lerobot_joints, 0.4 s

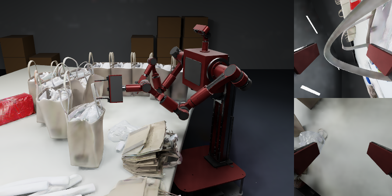R joints 130 -92 -77 -130 2 137 19, 417 -318 212, 55 9 -83, -38 -86 -34, 92. L joints -129 -116 102 -85 21 39 103, 815 176 432, 97 -23 0, 7 29 -95, 92. Camera 1041 1609 900, -33 -88 -34, -94 35 0
{"right_j1.pos": 130.3, "right_j2.pos": -92.1, "right_j3.pos": -77.3, "right_j4.pos": -129.6, "right_j5.pos": 2.5, "right_j6.pos": 136.9, "right_j7.pos": 19.5, "right_grip.pos": 100, "left_j1.pos": -129.0, "left_j2.pos": -116.0, "left_j3.pos": 102.0, "left_j4.pos": -85.4, "left_j5.pos": 20.6, "left_j6.pos": 39.4, "left_j7.pos": 103.1, "left_grip.pos": 100}

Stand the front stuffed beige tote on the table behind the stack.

{"right_j1.pos": 130.3, "right_j2.pos": -92.1, "right_j3.pos": -77.3, "right_j4.pos": -129.6, "right_j5.pos": 2.5, "right_j6.pos": 136.9, "right_j7.pos": 19.5, "right_grip.pos": 100, "left_j1.pos": -126.7, "left_j2.pos": -116.0, "left_j3.pos": 103.6, "left_j4.pos": -91.1, "left_j5.pos": 20.0, "left_j6.pos": 43.5, "left_j7.pos": 104.2, "left_grip.pos": 100}
